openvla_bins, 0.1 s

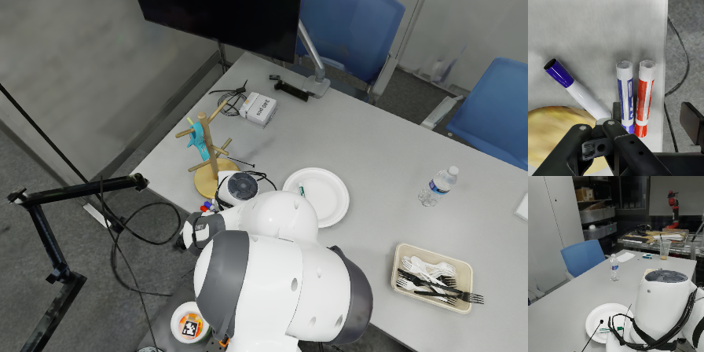R -131 126 1082, -24 31 92, -63 67 -39, 58. Camera 1068, 0 -50 -87

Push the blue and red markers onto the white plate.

128 128 128 128 128 128 169
